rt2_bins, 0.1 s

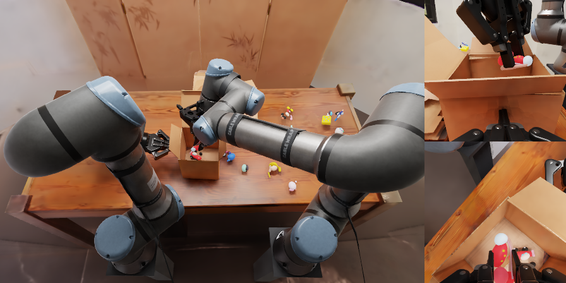R 333 58 166, -30 23 -93, 76 65 -8, 24. L 353 143 116, -2 -96 -27, -100 1 4, 0. Camera -159 7 983, 53 0 -85, 1 -100 0

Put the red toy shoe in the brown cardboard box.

0 127 129 112 128 128 128 255 128 128 128 128 128 128 255
